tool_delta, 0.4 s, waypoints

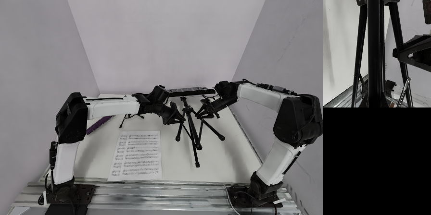R 206 478 486, -76 64 -6, -65 -75 14, 13. L 118 474 452, 84 54 3, 53 -84 12, 13. Camera 676, 1 66 76, 100 -2 0

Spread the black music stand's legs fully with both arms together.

R494524491490495482487 L487513485496496504487
